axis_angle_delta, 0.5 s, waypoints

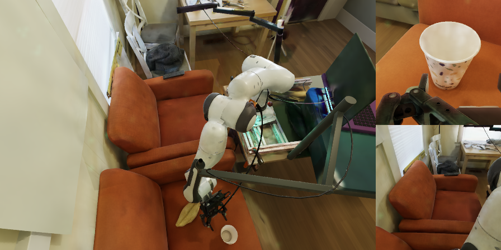R 286 566 123, -37 79 -49, 91 42 1, 88. Camera 470 644 1278, -7 -54 -84, -99 14 0

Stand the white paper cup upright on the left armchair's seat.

position: -0.3 -2.3 2.6; rotation: -0.04 0.54 0.84 0.6
